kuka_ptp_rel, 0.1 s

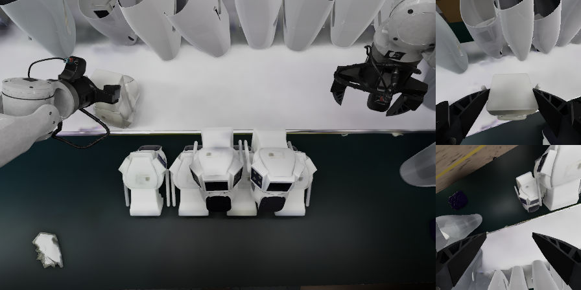R joints 38 -50 -53 -82 19 -45 76, 450 -303 284, -10 -12 -99, 33 93 -14, 90. L joints -5 -29 31 -93 -104 20 15, 563 289 159, 64 -16 -75, -24 -97 -1, 84. Camera 156 -1 851, 34 0 -94, 0 -100 0

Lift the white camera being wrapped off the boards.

R: GRIP(89.3)
L: PTP_REL {A1 1.45, A2 0.64, A3 0.42, A4 -0.60, A5 1.41, A6 -3.92, A7 0.01}
L: GRIP(89.8)
